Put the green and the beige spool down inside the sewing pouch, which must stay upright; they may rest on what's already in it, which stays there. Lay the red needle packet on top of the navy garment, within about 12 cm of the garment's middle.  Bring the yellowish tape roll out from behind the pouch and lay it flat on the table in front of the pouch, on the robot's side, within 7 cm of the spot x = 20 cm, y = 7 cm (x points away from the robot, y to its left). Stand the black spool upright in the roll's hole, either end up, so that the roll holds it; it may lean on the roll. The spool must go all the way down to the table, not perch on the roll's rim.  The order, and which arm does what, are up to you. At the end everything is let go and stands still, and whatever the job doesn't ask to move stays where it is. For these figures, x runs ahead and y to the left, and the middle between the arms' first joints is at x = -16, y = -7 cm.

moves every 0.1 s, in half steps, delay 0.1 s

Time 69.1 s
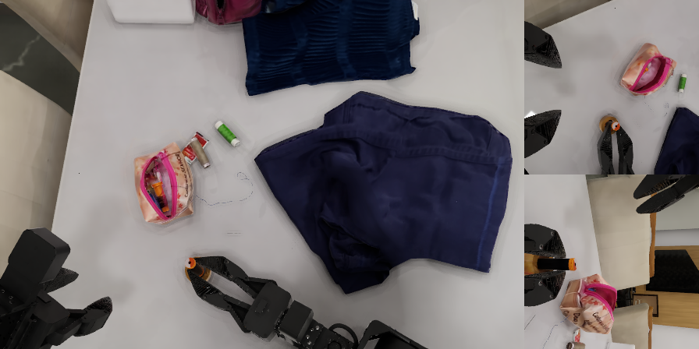C572 R473728284415512551552500586017e598692209 L441705272525590536583500444055e397617181

hold
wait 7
R500500500500500500515 L511498518500490498483
R500500500500500500515 L523496534502482498483
R500500500500500500513 L540490555507478497486
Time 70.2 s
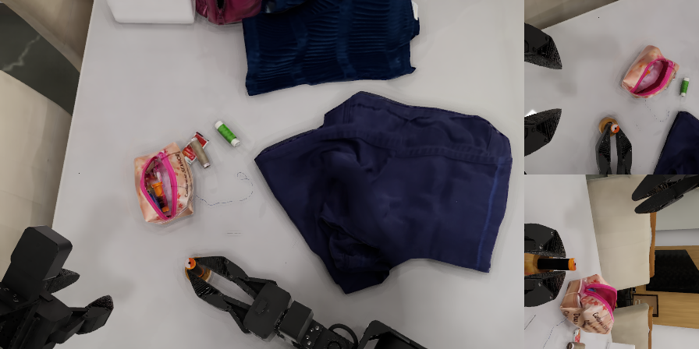C572 R473728284415512551552500586025e598692209 L442706274522590537586500449044e397624185

R500500500500500500505e511498518 L545490562506474499494
R504498499e517498519 L552492569507470497500
R507494495 L554494571505470495500
R516484490 L559500576505464497500
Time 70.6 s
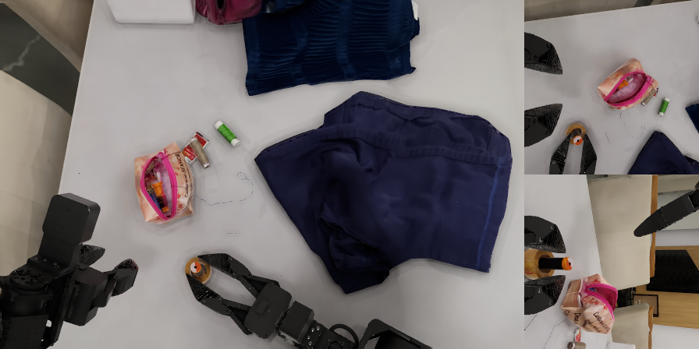C572 R474728284415512551551500586030e601691211 L451705287513589545595502470039e402643197

R523478485 L566504583505458497500
R531456483 L581516590505454497500
R533430483 L586522600504450499500
R549426499498504500500 L596532600505450497500
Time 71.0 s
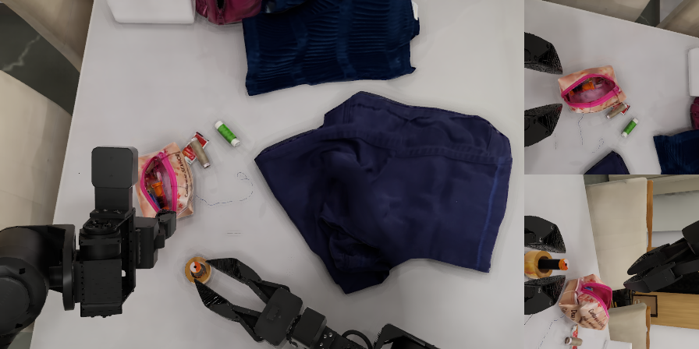C572 R479720281415513551551500586030e609688208 L463707306495586550600503506039e415658215

R565440512494508497500 L594536600507450497500
R598458533491514493500 L592544595504450499500e615536595
R617466541489518490500 L590550595504450499500e605494605
R630472549490520488500 L579550589504456503500
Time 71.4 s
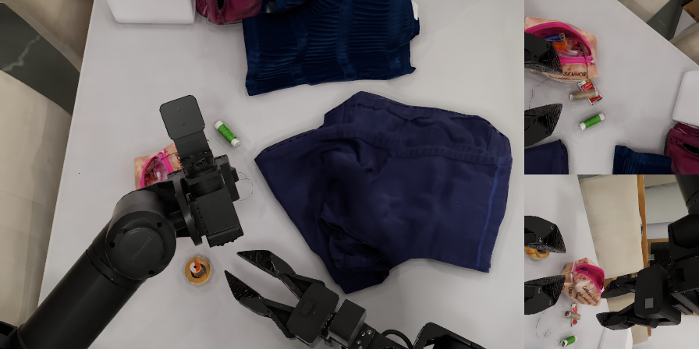C572 R497713285420522556558502581030e622681205 L479715327477584548590499544039e437667233

R628470548489520490500e567448472 L570550582503460505500
R630468551492520489500e559446471 L552538559502470502500
R630466551490522488500 L539526538500480500500
R631466553490522488500 L513510520502490500500
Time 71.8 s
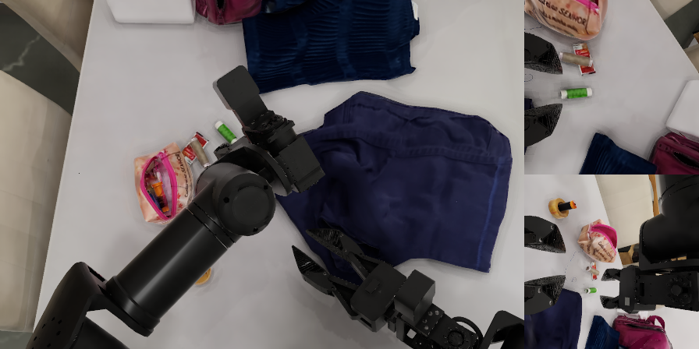C572 R523709294431535564569504572030e636670201 L490723339465583543577500563039e456665245

R628464550492520489500 L507502507e501480516
R630468551492520489500 Le488478514
R630466551492520489500e524456473 L495494505
R629466553492520487500e513468472 L499496504
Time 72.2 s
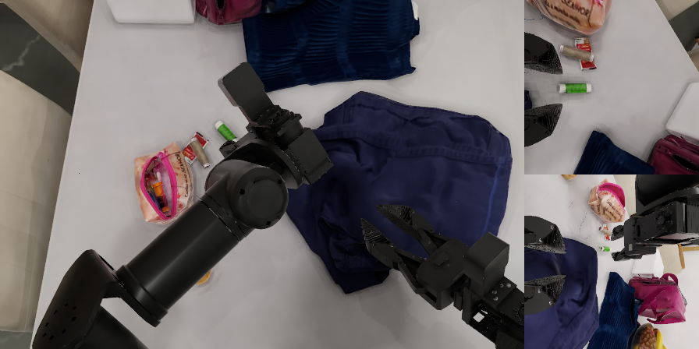C572 R549705303444546569579504562030e644659198 L490724340464583543577500564039e458663247

R627462552492520489500
R620462551494518489500 Le494482511
R614466548494518489500 Le492478513
R583474537495514491500 L493494503
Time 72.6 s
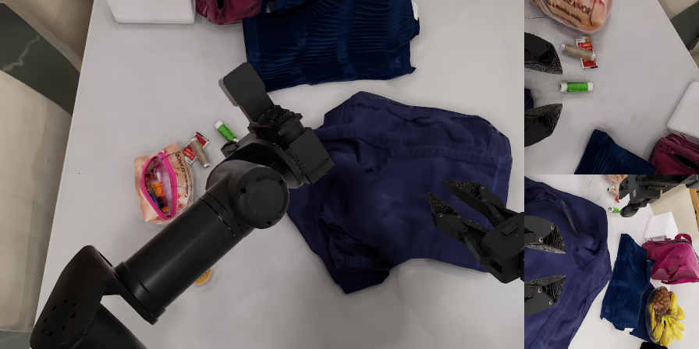C572 R574701311457556570586503551030e647654195 L491724340465583543577500564039e457662248

R556476531499510494500e499502506
R524484516e496508501
R506484513 Le497488508
R497490506 Le499488508
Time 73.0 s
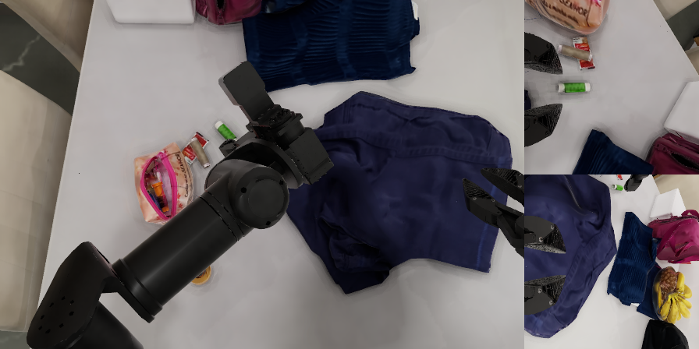C572 R581700314462559571588501547030e647654196 L491724340465583543577500564039e456661249

R497490506
R497490504
R497490504
R495492503
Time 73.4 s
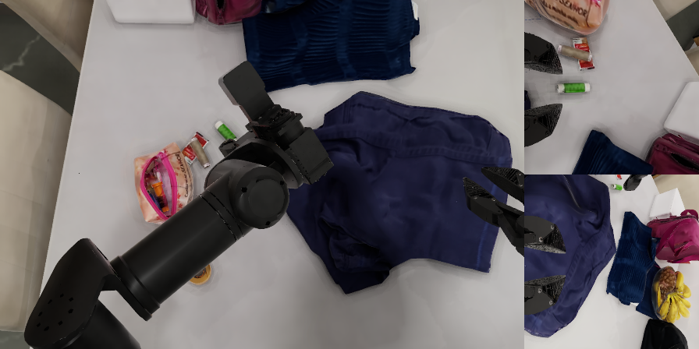C572 R582699315462559571588501547030e647654196 L490724340464583543577500564039e456660249

R495494503
R498496502
hold
hold
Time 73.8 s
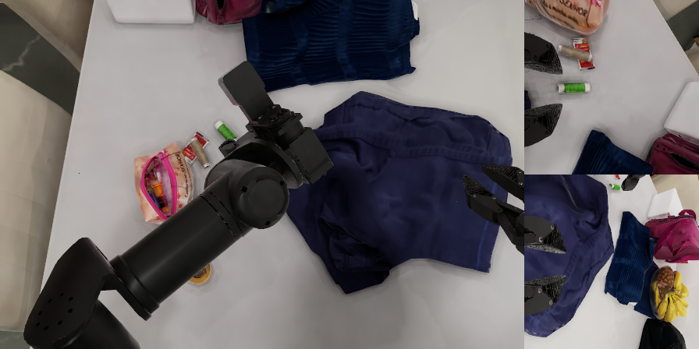C572 R581698315462558572588501547030e647654196 L490724340464583543577500564039e456660249

hold
hold
hold
hold
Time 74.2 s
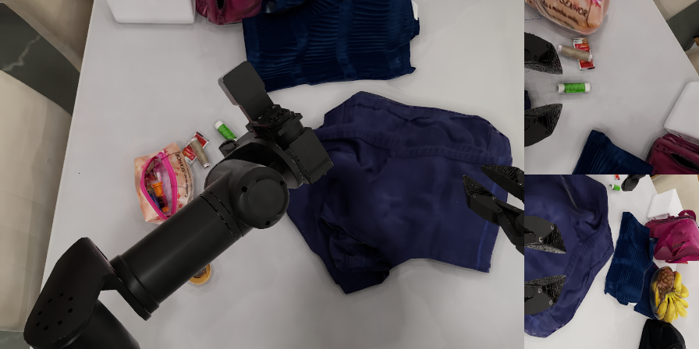C572 R581698315462558572588501547030e647654196 L490724340464583543577500564039e456660249

hold
hold
hold
hold
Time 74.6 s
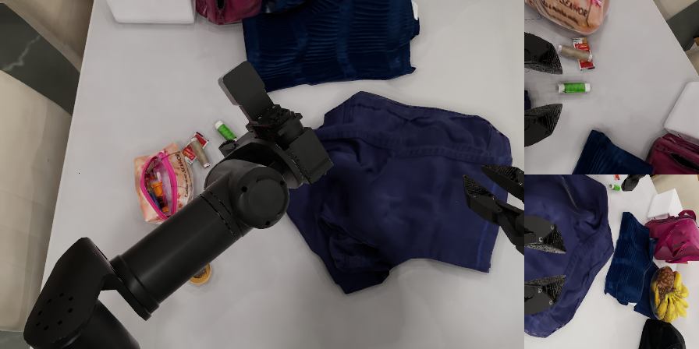C572 R581698315462558572588501547030e647654196 L490724340464583543577500564039e456660249

hold
hold
hold
hold
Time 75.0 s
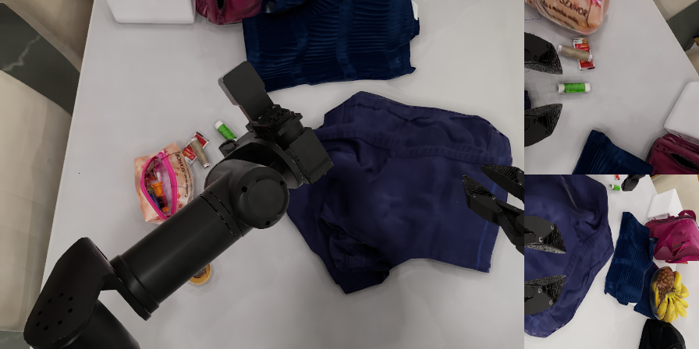C572 R581698315462558572588501547030e647654196 L490724340464583543577500564039e456660249

hold
hold
hold
L497516504500498500491
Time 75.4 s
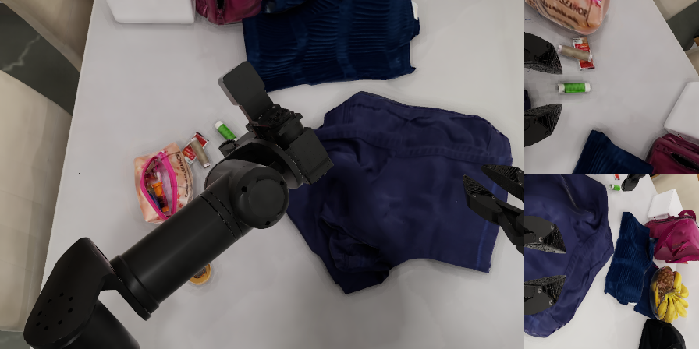C572 R581698315462558572588501547030e647654196 L490724340464583543577500564039e456660249

L493532509500498500491
L489548508498498502493
L487558506
L489548504
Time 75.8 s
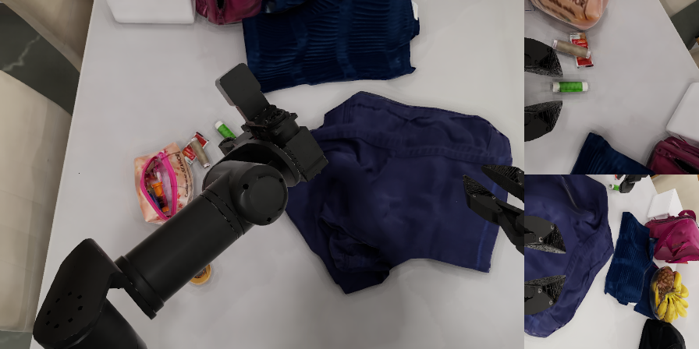C572 R581698315462558572588501547030e647654196 L489731343464583543576499565031e458660250

L492536501
L496528501
L498528500e511494506
L498520498e505494505
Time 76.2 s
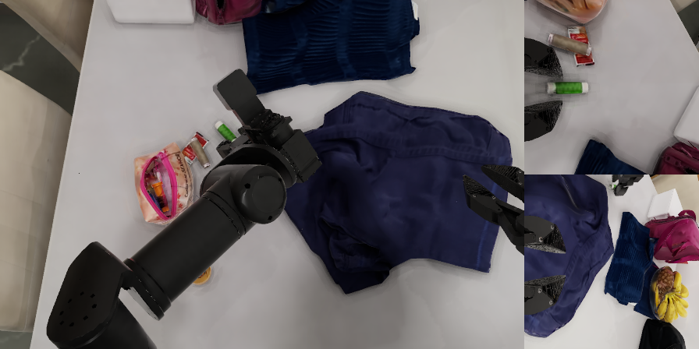C572 R581698315462558572588501547030e647654196 L488737343464583542576499565030e461661250

L496504501
hold
hold
hold
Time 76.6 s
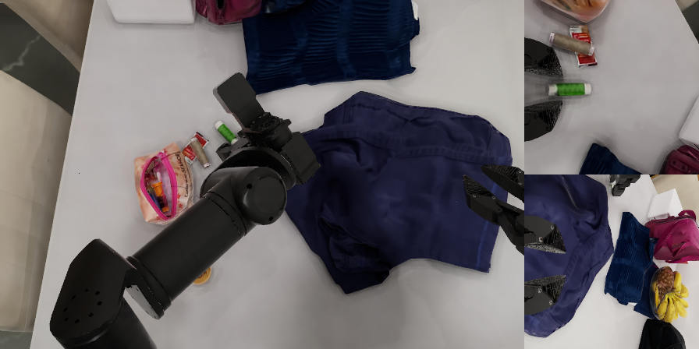C572 R581698315462558572588501547030e647654196 L487738343464583542576500565030e461661250

hold
hold
hold
hold
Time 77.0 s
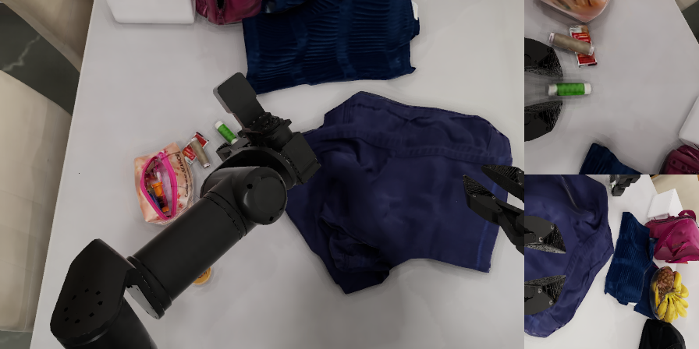C572 R581698315462558572588501547030e647654196 L487738343464583543576500565030e461661250

hold
hold
hold
hold
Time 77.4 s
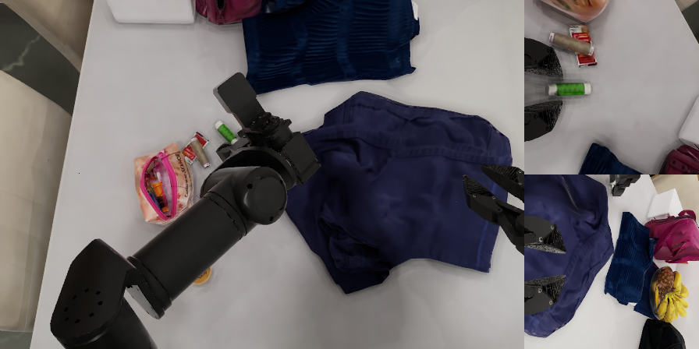C572 R581698315462558572588501547030e647654196 L487738344464583543576500565030e461661250

hold
hold
hold
hold
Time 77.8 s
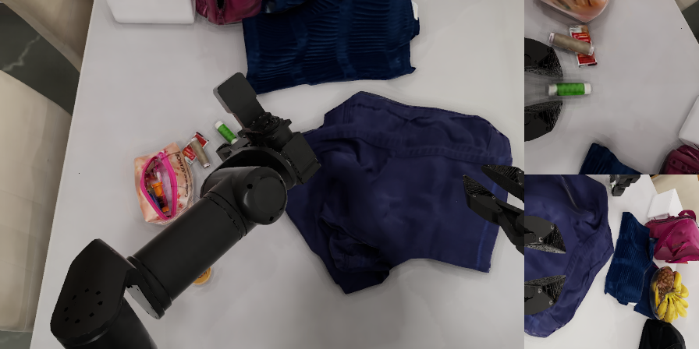C572 R581698315462558572588501547030e647654196 L487738344464583543576500565030e461661250

hold
hold
hold
hold
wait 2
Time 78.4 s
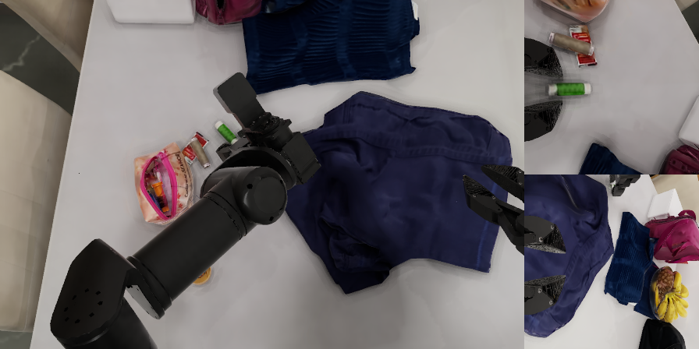C572 R581698315462558572588501547030e647654196 L487738344464583543576500565030e461661250

hold
hold
hold
hold
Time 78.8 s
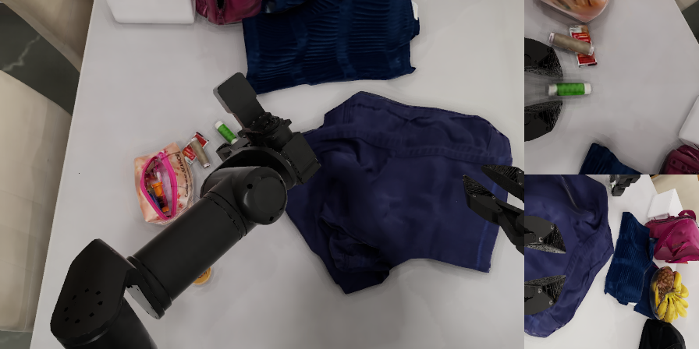C572 R581698315462558572588501547030e647654196 L487738343464583543576500565030e461661250

hold
L500500500500498500469
L500500500500498500469
L500500500500500500478
L500500500500500500483
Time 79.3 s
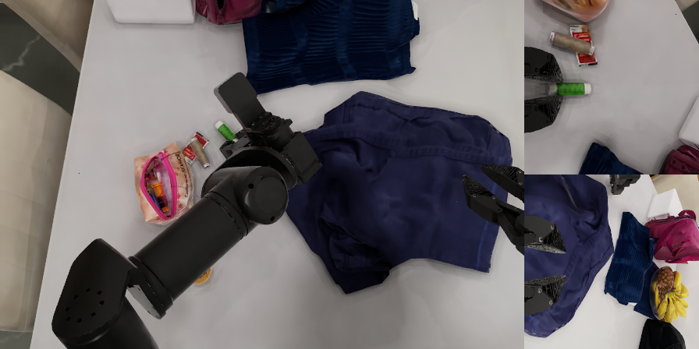C572 R581698315462558572588501547030e647654196 L487738344463583542576500565017e461661250

L500500500500500500483
L500500500500500500483
L500482498
L502462498
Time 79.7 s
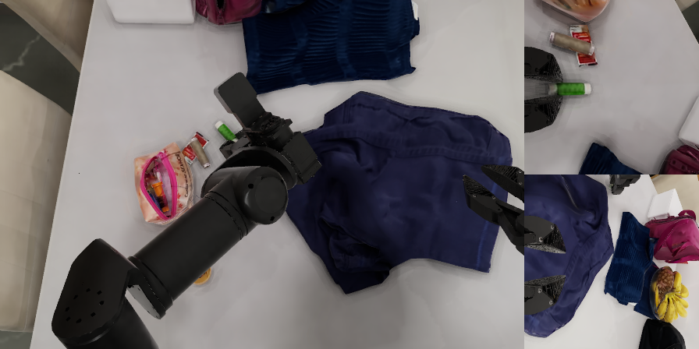C572 R581698315462558572588501547030e647654196 L487737343463583542576501565017e459660250

L490438486500504498490
L478426472500508498490
L454420454498512498490
L445416439499516496490
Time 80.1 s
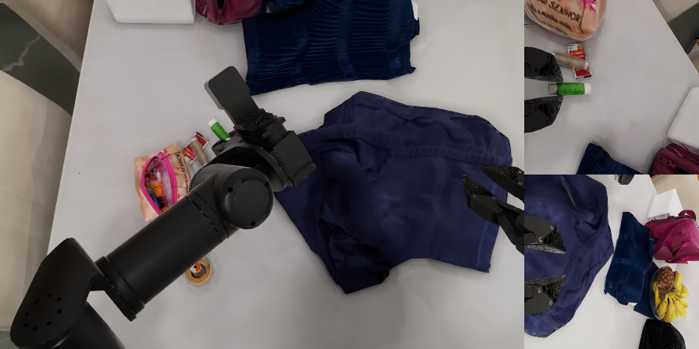C572 R581698315462558572588501547030e647654196 L483724337466584543579501561017e446657247

L434416431495520495490
L436418429489522494490e384440454
L439430438478524488490e402422467
L440442444468528487490
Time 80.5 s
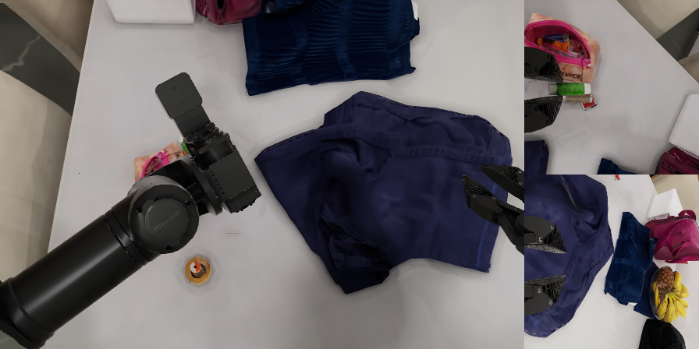C572 R581698315462558572588501547030e647654196 L472710322479590537588502547017e426648240

L444460455460528484490
L453472466456526483490
L461484478458522485490e513438536
L472494484460520486490e535444550
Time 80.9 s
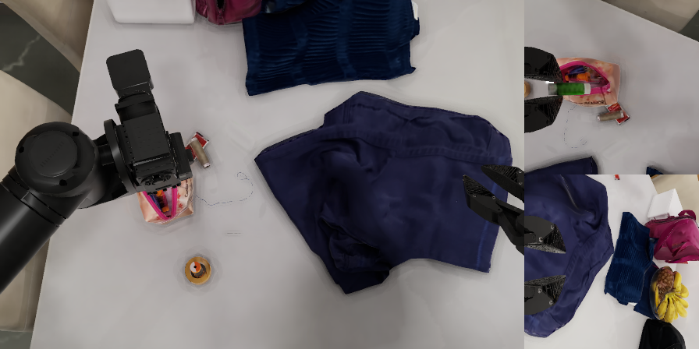C572 R581698315462558572588501547030e647654196 L464704312497600509596501526017e421637241

L475500490471514491490
L480502497482508497490
L492502497490504498490
Le507484509
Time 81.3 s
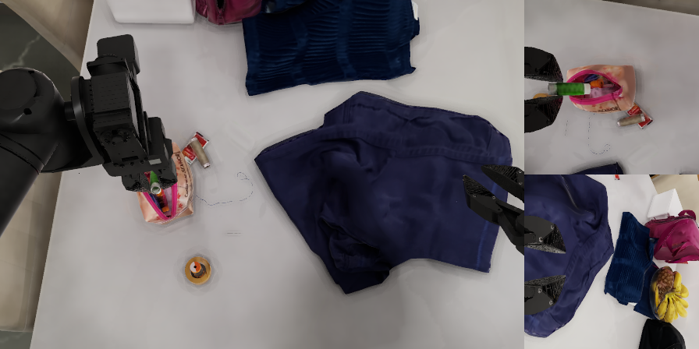C572 R581698315462558572588501547030e647654196 L461704310501600494598500518017e426631247

Le499486504
L496500501
hold
hold
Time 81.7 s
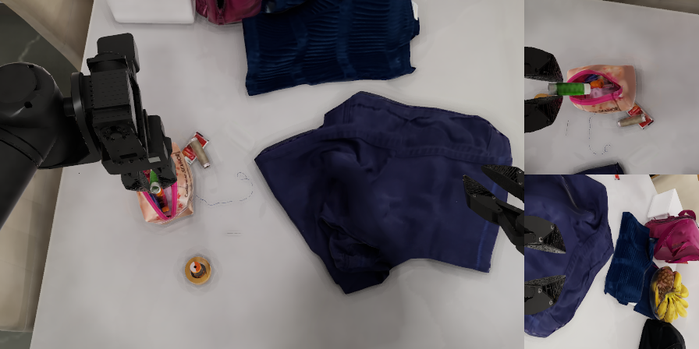C572 R581698315462558572588501547030e647654196 L461704310501600493598500518017e427630248

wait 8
L499518506500502498490
L498536512501504496490
L496550514501506496490
L498552516501506496490e535504522
